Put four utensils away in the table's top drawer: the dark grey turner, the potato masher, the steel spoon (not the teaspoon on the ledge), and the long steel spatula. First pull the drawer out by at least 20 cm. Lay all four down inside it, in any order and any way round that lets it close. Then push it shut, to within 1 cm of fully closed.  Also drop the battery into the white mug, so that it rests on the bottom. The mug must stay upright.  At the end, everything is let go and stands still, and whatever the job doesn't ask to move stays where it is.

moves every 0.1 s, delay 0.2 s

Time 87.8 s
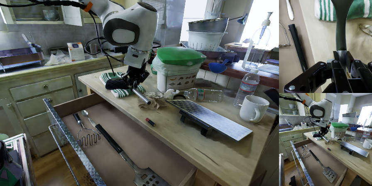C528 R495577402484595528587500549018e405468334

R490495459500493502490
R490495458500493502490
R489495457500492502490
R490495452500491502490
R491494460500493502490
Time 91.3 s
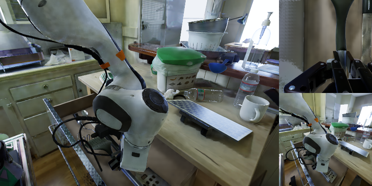C528 R487625335471594519571508570017e425476335

R506524502503499499490
R506520503503499499490
R507518503503499499490
R509516503
R510514503
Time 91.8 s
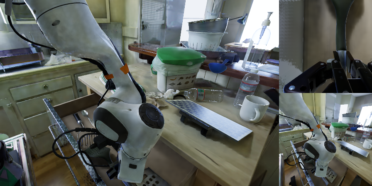C528 R485634334471594518571508570017e431480338

R510511503
R510511503
R509511504
R509512504
R509511504
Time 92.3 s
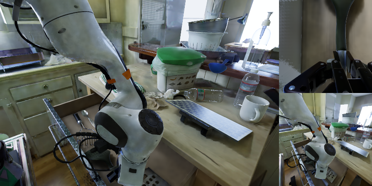C528 R485638334471594519571508570017e433483338

R509508504
R509506504
R509504504
R509504504
R509504504
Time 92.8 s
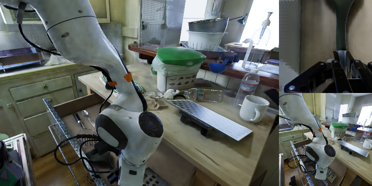C528 R485640334471594519571508570017e435484339

R508504503
R505503501
R502502501
hold
hold
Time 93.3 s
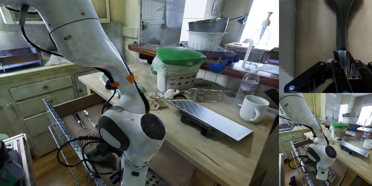C528 R488641335472594520571506571018e436485339

hold
hold
R499499500500500500516
R499498500500500500516
R499498500500500500516
R499498500500500500508
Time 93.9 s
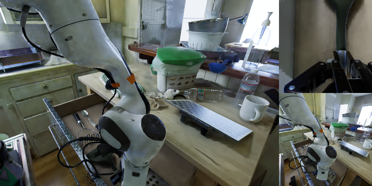C528 R488641335472594520571506571022e436485339

R501482502
R502466503
R505443506
R504424508
R503412509500500501466
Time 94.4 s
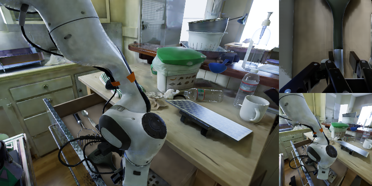C528 R489638335473594521570505571034e434484338

R500408509501500501466
R493412503507495499470
R487418498513491497480
R472432483517487496490
R458444470518483495500
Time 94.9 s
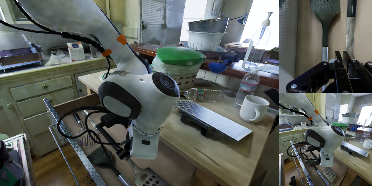C528 R494611339474593524569501573005e419473330

R448463462514483496500
R444477462511484496500
R445487466508485497500
R455492477506488498500
R457495477505489498500
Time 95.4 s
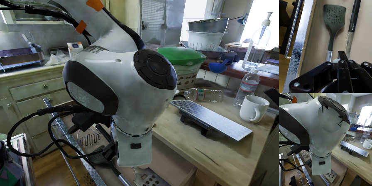C528 R485594328474589537555483581000e404466319

R456497475504488498500
R453497470504488498500
R459497475504490498500
R459501475505489498500
R459506475506488497500
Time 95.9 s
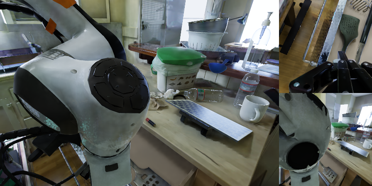C528 R472594318472588538544476587000e396465313

R456512472507486497500
R463510478505488498500
R468519483504489496500
R473528487503489495500
R476539486503488492500
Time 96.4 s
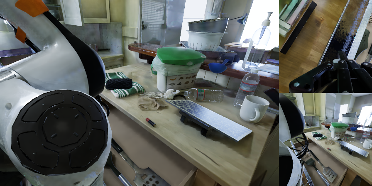C528 R461597309470586541532469589000e392465310

R481535488502491494500
R486541491501492494500
R493545496501493494500
R496552497501492493500
R495542497500493496500
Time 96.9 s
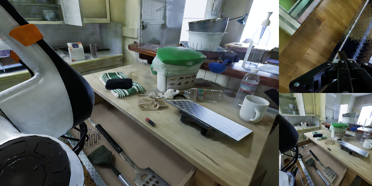C528 R455608305473586542520462590000e396466310

R496545495499492497500
R498547496499492496500
R501545497499492495500
R506539501499493495500
R512531505499495495500
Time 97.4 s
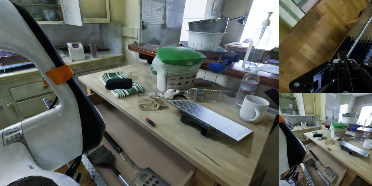C528 R455622306477587544511457590000e411469317

R519520510499497495500
R523512513499499494500
R528506517500500493500
R533502523501501491500
R540500530501501490500
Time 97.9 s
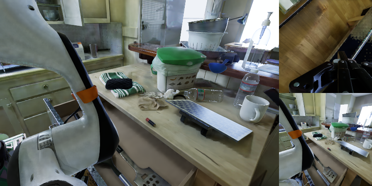C528 R459631311480588544505456590000e423474323

R545499534501501489500
R546499535501501489500
R546499535501501489500
R546499535501501490500
R545499534501500490500
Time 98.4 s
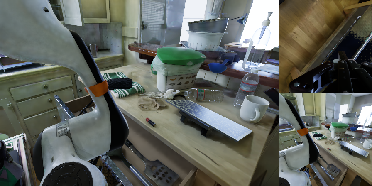C528 R470632321490588546502454589000e424475325

R546498535501500490500
R546498536501501489500
R546498535501501490500
R547498536501501489500
R547498536501501489500
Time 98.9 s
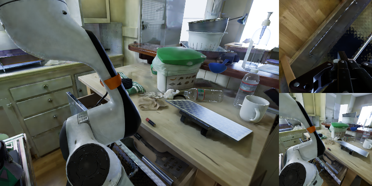C528 R483632333500587549499451587000e427476329

R546498536501501489500
R547498536501501489500
R546497535500501489500
R543497533500500490500
R533497524500500492500
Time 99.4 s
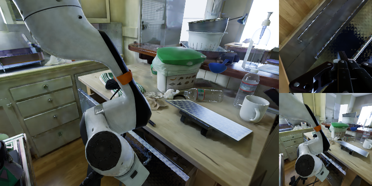C528 R496632345511585552495448586000e430479333

R529497520500500494500
R525497517499500496500
R523498515498500497500
R520498512498500497500
R519498512
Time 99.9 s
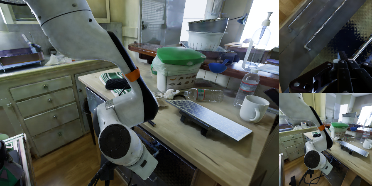C528 R505632353516583553492447585000e432482336

R518498511
R517498510
R517498510
R518498511
R518498511
